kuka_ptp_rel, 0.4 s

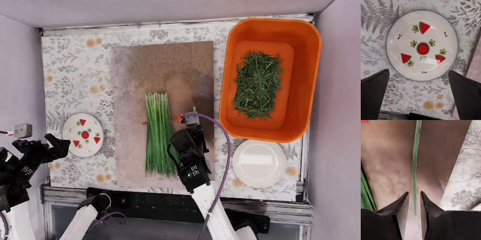R joints 35 108 84 -45 6 18, 333 -77 79, 34 10 -93, 28 -96 0, 19. L joints 29 75 67 -49 6 10, 273 441 173, 53 16 -83, 30 -95 0, 87. Camera 477 -119 872, -10 14 -99, 9 -98 -15

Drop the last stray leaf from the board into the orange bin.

R: PTP_REL {A1 -0.02, A2 2.38, A3 -1.57, A4 2.21, A5 0.00, A6 -0.03}
R: GRIP(19.6)
L: GRIP(87.8)
